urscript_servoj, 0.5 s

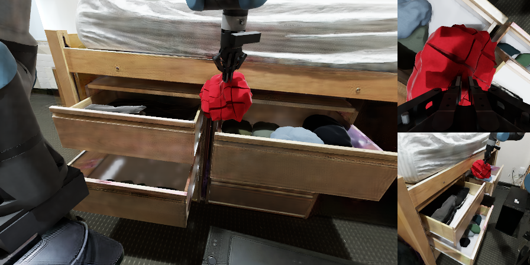R joints -218 -69 105 -132 -82 96, 573 -234 -294, 17 4 -99, -72 68 -10, 10. Camera -135 -374 -128, 83 28 -49, 34 -94 4
servoj([-3.8024, -1.2049, 1.8268, -2.3034, -1.4378, 1.6672])
rq_move(226)

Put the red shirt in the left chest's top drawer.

servoj([-3.7595, -1.2089, 1.8466, -2.3261, -1.4462, 1.8346])
rq_move(255)
